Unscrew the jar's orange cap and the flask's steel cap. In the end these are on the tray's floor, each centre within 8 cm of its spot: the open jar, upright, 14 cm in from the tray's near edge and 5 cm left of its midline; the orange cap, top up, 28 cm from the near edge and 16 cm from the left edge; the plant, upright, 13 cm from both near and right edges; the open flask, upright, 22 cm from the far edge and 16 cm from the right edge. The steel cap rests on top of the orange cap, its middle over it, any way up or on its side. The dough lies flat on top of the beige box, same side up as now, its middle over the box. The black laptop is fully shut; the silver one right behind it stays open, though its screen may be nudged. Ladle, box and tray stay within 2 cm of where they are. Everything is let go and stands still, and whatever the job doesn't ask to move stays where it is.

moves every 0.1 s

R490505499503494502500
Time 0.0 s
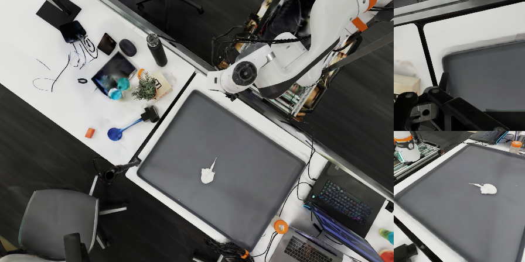C587 R526723313493598516567517428088e631633364

R480510497506487504500
R459521494513475507500
R444530492518465509500
R432538489524458508500
R427542488528455507500
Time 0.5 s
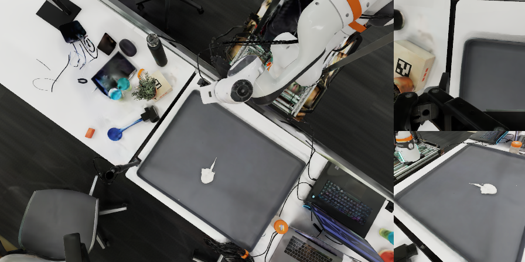C587 R510730312475593528584535458088e620629356

R424543486533455505500
R420541485535456503500
R417540484538459501500
R414540484540461500500
R412541483542463498500
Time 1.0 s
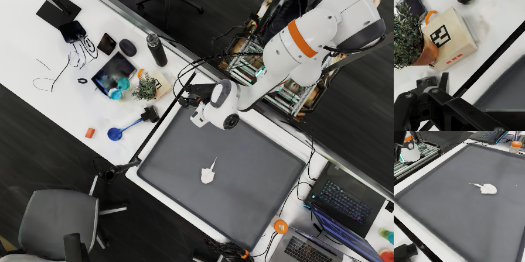C587 R485744308449572547586544525088e595627335

R412542482543465497500
R416540484543470496500
R421536486542475496500
R431529486538480497500
R440523486533484497500
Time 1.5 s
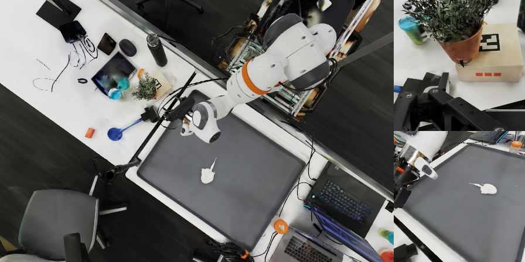C587 R459759305434549556571516569088e569639315

R454515487526488498500
R464508490520492499500
R476501493513495500500
R484496496508497501500
R490493497505498501500
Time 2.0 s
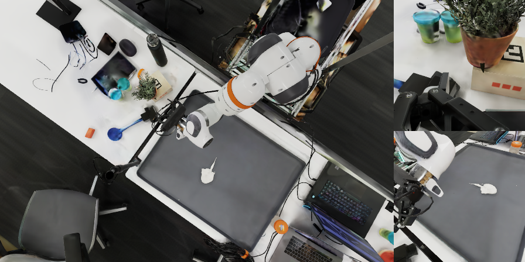C587 R450764302430540559565501576088e561648307

R493492499504499501500
R495492499503499501500
R495493500503499501500
R496495500
R498497500
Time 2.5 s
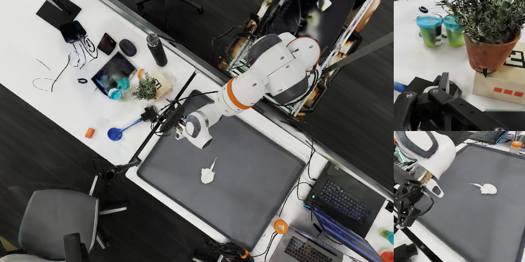C587 R449762301429538559564500577088e561648307

hold
hold
hold
hold
R495505509
R490509517
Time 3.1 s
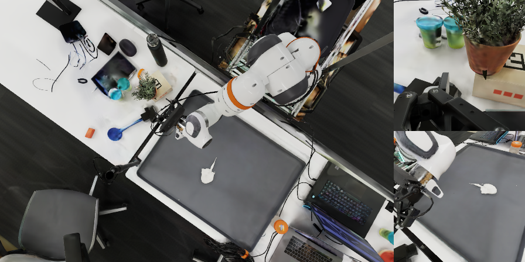C587 R448762303429537560564499577088e560648307

R483516529
R477523537
R475526535496500500500
R475526531495500500500
R477523522495500500500
